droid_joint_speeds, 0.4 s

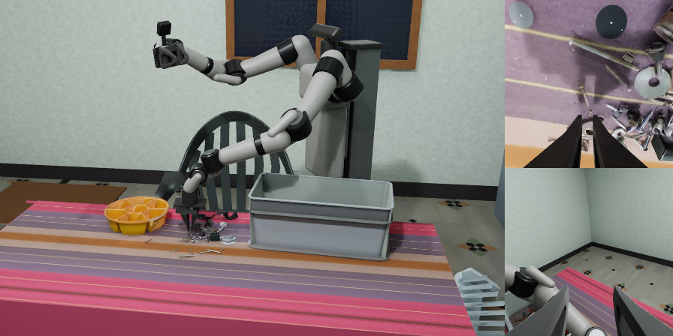R joints -60 16 -14 -75 47 34 -84, 529 43 560, -25 97 3, 96 25 -10, 37. L joints -47 22 -54 -60 -33 4 -68, 549 162 29, 3 1 -100, -93 36 -3, 9. Camera 922 1757 829, -33 -88 -34, -94 35 0

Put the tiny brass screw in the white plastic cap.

[0.00, 0.00, 0.00, 0.00, 0.00, 0.00, 0.00, 0.58, 0.01, 0.00, 0.00, 0.00, 0.00, 0.00, 0.01, 0.90]
